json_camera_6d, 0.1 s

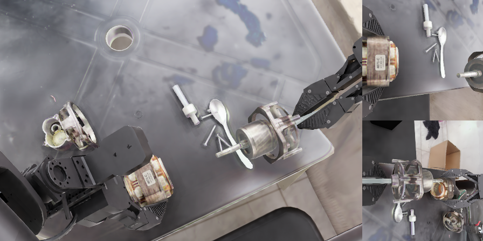R 185 -3 747, -62 53 58, -43 -85 31, 8. L -51 95 779, 41 4 91, 42 88 -23, 77. Camera 821, 0 -25 -97
{"right": {"position": [0.185, -0.003, 0.747], "rotation": [-0.657, 0.056, -0.752, -0.432, -0.845, 0.314], "gripper": 0.008}, "left": {"position": [-0.051, 0.095, 0.779], "rotation": [0.809, -0.477, -0.345, 0.419, 0.878, -0.230], "gripper": 0.077}}

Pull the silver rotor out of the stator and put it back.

{"right": {"position": [0.188, -0.007, 0.740], "rotation": [-0.641, 0.045, -0.767, -0.435, -0.844, 0.315], "gripper": 0.000}, "left": {"position": [-0.049, 0.096, 0.782], "rotation": [0.808, -0.475, -0.349, 0.417, 0.879, -0.230], "gripper": 0.036}}
